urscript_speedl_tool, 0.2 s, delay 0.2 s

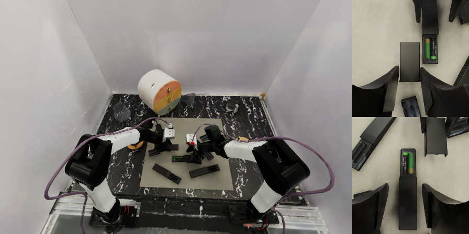R 42 763 345, -88 48 0, 0 0 100, 56. L -54 747 391, 81 58 0, 0 0 -100, 33. Camera 817, -2 78 62, 100 3 0

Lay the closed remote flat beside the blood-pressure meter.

speedl(in_tool([-0.037, 0.003, 0.022, -0.01, 0.00, -0.01]), a=5) # right
rq_move(93) # right
speedl(in_tool([-0.004, 0.045, 0.022, 0.02, 0.00, 0.01]), a=5) # left
rq_move(203) # left
